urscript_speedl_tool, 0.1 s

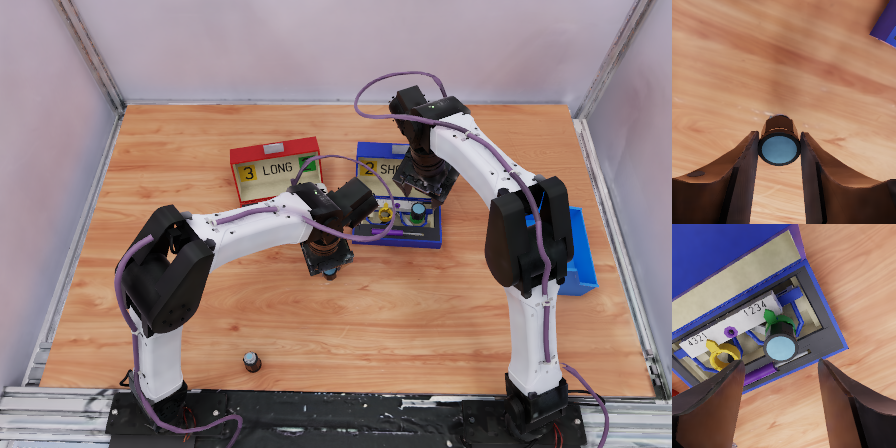R 156 839 587, 20 94 27, 83 -2 -55, 56. L -31 885 455, -6 94 33, 95 -5 32, 29. Camera 942, -2 85 53, 100 2 0

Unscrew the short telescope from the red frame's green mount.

speedl(in_tool([0.000, 0.000, 0.000, 0.00, 0.00, 0.00]), a=5) # right
rq_move(99) # right
speedl(in_tool([-0.003, -0.003, 0.012, 0.03, -0.02, 0.01]), a=5) # left
rq_move(222) # left
